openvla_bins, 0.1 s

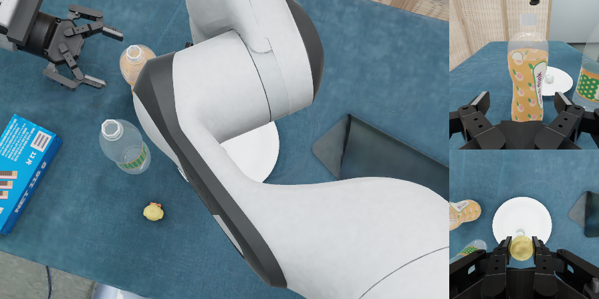R 9 -97 784, 2 23 97, 96 26 -8, 26. L -200 -157 942, 93 32 17, -29 93 -21, 85. Camera 992, 0 -23 -97

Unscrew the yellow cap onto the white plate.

132 132 136 128 129 131 1 122 125 125 128 128 128 255
